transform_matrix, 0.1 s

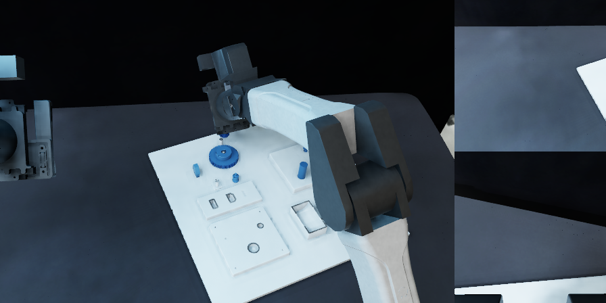R 568 -67 62, 72 16 -68, 23 -97 1, 12. L 338 243 220, 72 -3 -69, -3 -100 0, 74. Camera -119 3 709, 69 -8 -72, -10 -99 1
right matrix: 0.657 0.227 0.718 0.568 0.159 -0.974 0.163 -0.067 0.737 0.007 -0.676 0.062; gripper: 0.012
left matrix: 0.689 -0.032 0.724 0.338 -0.019 -0.999 -0.025 0.243 0.725 0.003 -0.689 0.220; gripper: 0.074

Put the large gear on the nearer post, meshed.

right matrix: 0.661 0.227 0.715 0.564 0.155 -0.974 0.166 -0.062 0.734 0.001 -0.679 0.055; gripper: 0.000
left matrix: 0.690 -0.031 0.723 0.338 -0.020 -1.000 -0.025 0.243 0.723 0.003 -0.690 0.220
